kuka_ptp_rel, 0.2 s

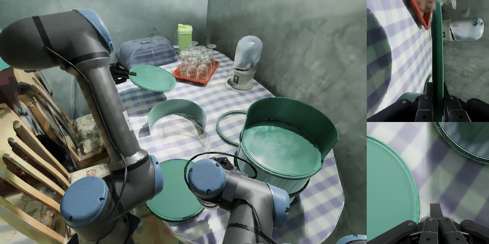R joints 1 -89 -136 -47 70 96, 213 42 57, 35 -3 -94, -8 -100 0, 0. L joints -31 -126 -80 -115 29 56, 603 616 170, 55 -78 -30, 16 -26 95, 11. Camera -114 -7 703, 66 32 -68, 44 -90 0

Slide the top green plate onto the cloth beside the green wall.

L: PTP_REL {A1 -1.70, A2 -3.68, A3 1.32, A4 7.86, A5 -2.30, A6 -6.97}
L: GRIP(0.0)
